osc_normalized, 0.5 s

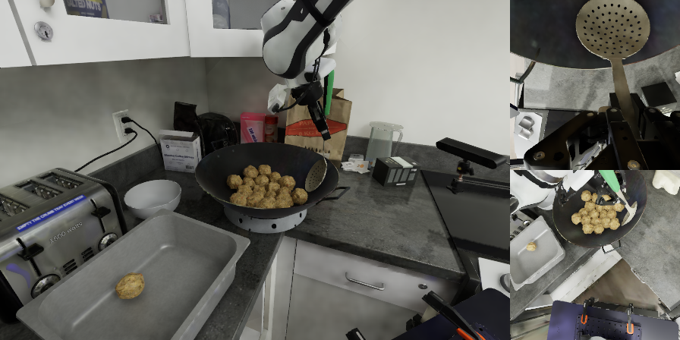R 568 -120 262, -14 -46 -88, 85 -51 13, 18. Camera 47 362 492, 80 -39 -46, -44 -90 1

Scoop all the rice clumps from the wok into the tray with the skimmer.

[0.022, 0.027, -0.067, 0.066, -0.035, 0.006, 1.00]
